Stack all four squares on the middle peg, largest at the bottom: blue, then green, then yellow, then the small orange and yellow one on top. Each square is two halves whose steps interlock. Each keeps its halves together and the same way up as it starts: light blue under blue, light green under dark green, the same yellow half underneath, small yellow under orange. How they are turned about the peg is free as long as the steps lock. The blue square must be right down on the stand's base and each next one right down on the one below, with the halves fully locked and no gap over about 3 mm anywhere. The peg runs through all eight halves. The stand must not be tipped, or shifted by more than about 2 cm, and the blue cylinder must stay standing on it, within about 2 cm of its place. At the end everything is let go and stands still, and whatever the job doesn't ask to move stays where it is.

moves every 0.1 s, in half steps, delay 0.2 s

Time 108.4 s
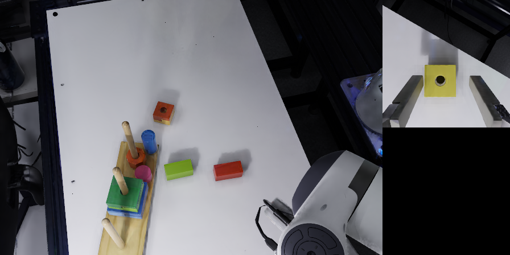C561 R561694295532591525569496428069e583548350

R496530516504498509500
R496526518504498509500
R498526518504498509500
R498520518504498509500
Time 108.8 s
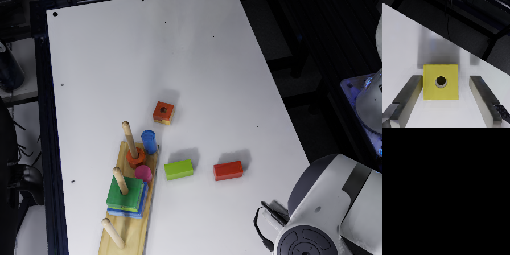C561 R561698296532591525569496428069e580549350

R498516516504498509500
R496512516504498509500
R497510514506498510500
R496510516506498510500
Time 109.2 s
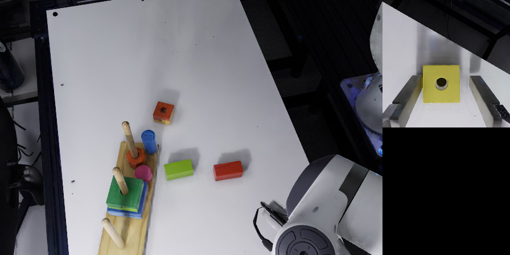C561 R561700296533591525569495428069e579550349

R499508512505498507500
R500506508
R499502506
R497498503
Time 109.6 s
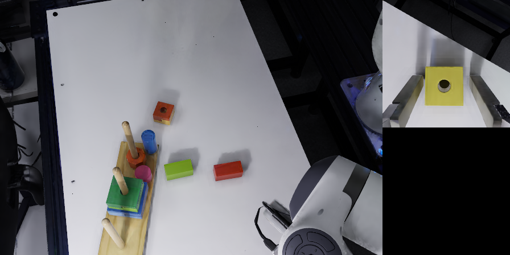C561 R561701297529592527570499428069e579550349

R498496502
R498496500
R498496500
R498496500
R498496500
R498496500
R498496500
R498496500
R498496500
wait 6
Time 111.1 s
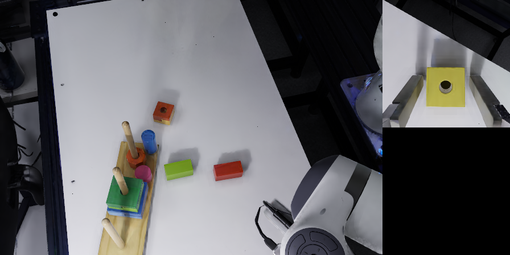C561 R560701298528592528570500428069e580550348

hold
R502500500500500500460
R502500500500500500460
R502500500500500500460
R502500500500500500460
R502500500500500500460
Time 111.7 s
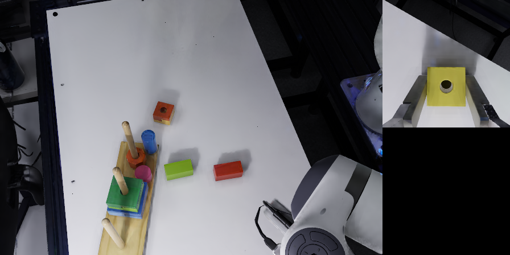C561 R560701298528592528570500428050e580550349

R502500500500500500460
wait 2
R502490502
R501480504
R500454508
R499432512
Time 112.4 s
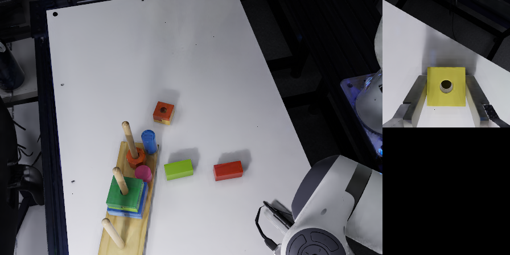C561 R560701298528592527570500428050e580549349

R476412517498508498490
R454402520498514498490
R434410522497520497490
R422424517495522497490
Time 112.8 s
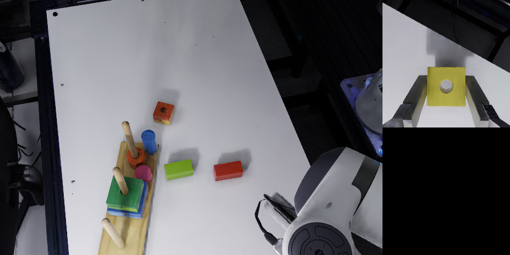C561 R558693299527592529568502427050e584547351

R419438513493524494490
R444460502494518492490
R443466499494518490490
R439466497494518490490
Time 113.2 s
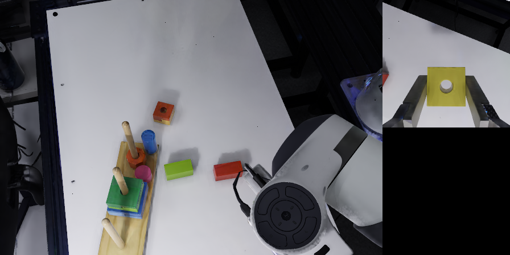C561 R546681304528593526559505420050e590543356

R429460498492522490490
R442470493492518490490
R436470494492520490490
R432472493494520490490
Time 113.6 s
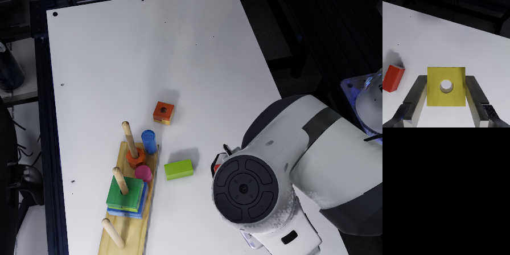C561 R537676307530593523552505414050e588543358

R422470493494524490490
R437482488494520490490
R433482487492522490490
R429484486494524490490
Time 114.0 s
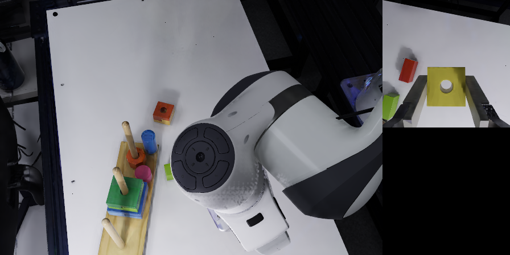C561 R527669309531593520544504410050e587543359

R418478490494528490490
R433484487494522490490
R427482488492522490490
R425482487494524490490
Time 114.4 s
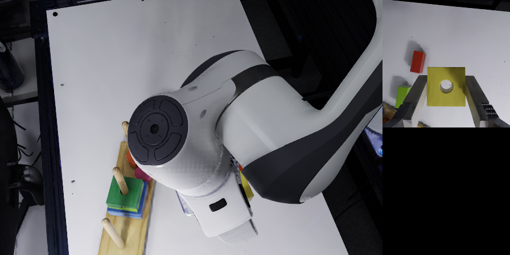C561 R517665311533593516535504406049e583545360

R414476489494528490490
R429484486494522490490
R425484487492522490490
R421484488492524490490
